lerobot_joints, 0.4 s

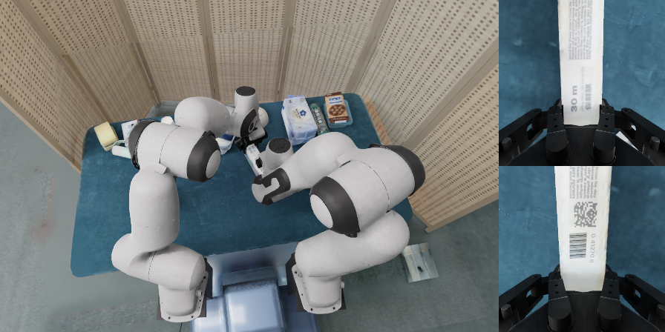R joints 8 -3 17 -165 3 160 -46, 308 -113 73, -5 -2 -100, 40 -92 0, 42. L joints -19 28 -8 -115 -3 138 88, 507 -27 72, -14 -5 -99, -39 92 1, 40. Camera -142 14 1173, 46 -3 -89, -5 -100 0
{"right_j1.pos": 7.9, "right_j2.pos": -2.7, "right_j3.pos": 16.7, "right_j4.pos": -165.0, "right_j5.pos": 3.0, "right_j6.pos": 159.5, "right_j7.pos": -46.4, "right_grip.pos": 49, "left_j1.pos": -18.5, "left_j2.pos": 28.3, "left_j3.pos": -8.5, "left_j4.pos": -115.3, "left_j5.pos": -2.8, "left_j6.pos": 137.6, "left_j7.pos": 87.6, "left_grip.pos": 47}

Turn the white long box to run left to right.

{"right_j1.pos": 8.3, "right_j2.pos": -3.1, "right_j3.pos": 15.2, "right_j4.pos": -165.7, "right_j5.pos": 0.1, "right_j6.pos": 159.8, "right_j7.pos": -65.3, "right_grip.pos": 4, "left_j1.pos": -16.7, "left_j2.pos": 19.0, "left_j3.pos": -6.6, "left_j4.pos": -131.4, "left_j5.pos": -9.7, "left_j6.pos": 146.6, "left_j7.pos": 76.6, "left_grip.pos": 0}
